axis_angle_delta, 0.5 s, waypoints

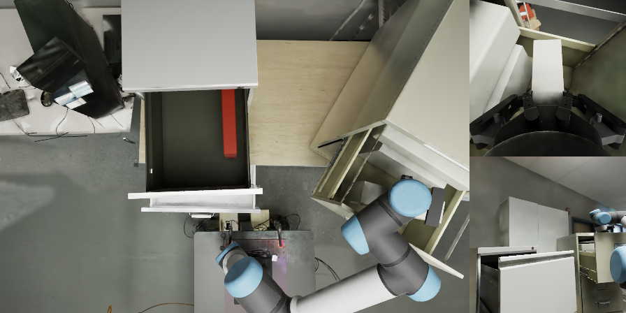R 393 -383 636, -12 -42 -90, -97 26 0, 53. Camera 473 91 1502, 6 0 -100, -1 -100 0

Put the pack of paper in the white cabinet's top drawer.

position: -1.0 4.3 19.2; rotation: -0.77 -0.64 0.00 30.9; gripper: 1.3
